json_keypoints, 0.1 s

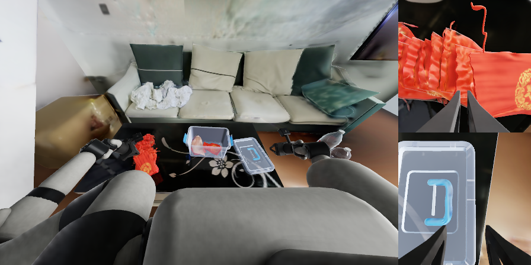R 467 -402 138, 60 11 -79, 17 -99 0, 40. L 431 412 144, 32 -26 -91, -79 -60 -10, 7. Base. Camera 64 58 687, 70 0 -71, -1 -100 0
{"right": {"points": [395.0, -414.7, 232.8, 461.9, -372.4, 137.8, 472.2, -431.7, 137.7]}, "left": {"points": [393.2, 443.3, 253.2, 420.5, 403.8, 142.3, 441.9, 420.1, 145.1]}, "base": [0.0, 0.0, 0.000]}

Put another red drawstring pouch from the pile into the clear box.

{"right": {"points": [394.9, -414.7, 232.9, 461.9, -372.7, 137.9, 472.1, -431.3, 137.8]}, "left": {"points": [394.2, 439.3, 253.8, 423.1, 401.0, 143.4, 438.8, 413.3, 145.0]}}
